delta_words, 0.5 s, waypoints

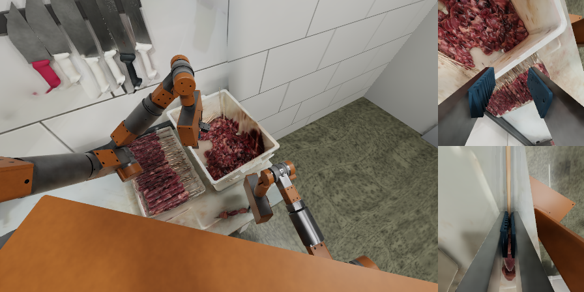R 142 789 250, -1 100 0, 23 0 -97, 2. L -78 542 414, 4 100 -1, -8 0 -100, 39. Base. Head 12 54. Camera 810, 1 81 58, 100 -1 0

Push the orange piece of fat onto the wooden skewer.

R right 0 tipaway 0 open 33 L right 0 open 1 B500500500 E499500
